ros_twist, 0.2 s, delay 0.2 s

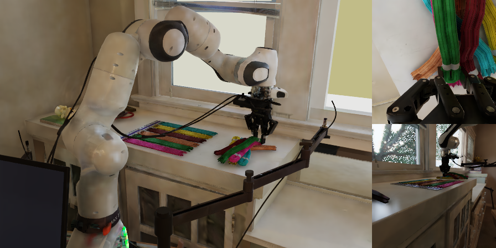R 512 -412 29, 0 0 -100, 52 85 0, 32. Camera -790 -459 513, 92 24 -32, 25 -97 1

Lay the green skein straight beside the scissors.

twist: {linear: {x: -0.038, y: 0.043, z: 0.199}, angular: {x: 0.01, y: 0.01, z: 0.05}}
gripper: {position: 0.000}
